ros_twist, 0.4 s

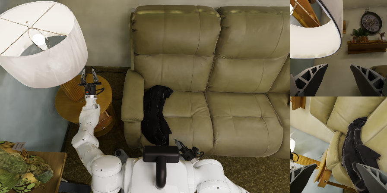R 289 -165 68, 85 51 -14, 13 -45 -88, 85. L 648 446 400, 84 9 54, 10 -99 0, 46. Camera -82 42 1336, 50 2 -86, 4 -100 -1

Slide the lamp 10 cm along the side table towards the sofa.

right_twist: {linear: {x: 0.000, y: 0.000, z: 0.000}, angular: {x: 0.00, y: 0.00, z: 0.00}}
right_gripper: {position: 0.085}
left_twist: {linear: {x: 0.054, y: 0.003, z: 0.076}, angular: {x: 0.00, y: -0.01, z: 0.04}}
left_gripper: {position: 0.045}
